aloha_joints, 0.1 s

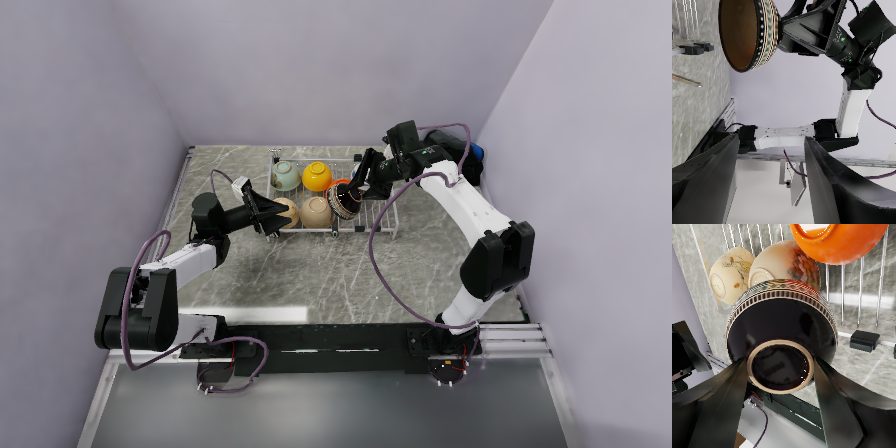R joints 21 100 92 -46 -22 42, 369 -75 215, 39 55 -74, -9 -78 -62, 55. L joints -4 79 30 44 60 -88, 289 125 218, 44 -90 -4, 5 -2 100, 54. Camera -123 9 855, 51 -2 -86, -2 -100 2
[-0.069, 1.387, 0.518, 0.773, 1.056, -1.528, 0.63, 0.359, 1.740, 1.609, -0.803, -0.386, 0.725, 0.64]

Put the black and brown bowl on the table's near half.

[-0.180, 1.391, 0.447, 1.113, 0.932, -1.754, 0.63, 0.342, 1.604, 1.352, -0.307, -0.599, 1.018, 0.44]
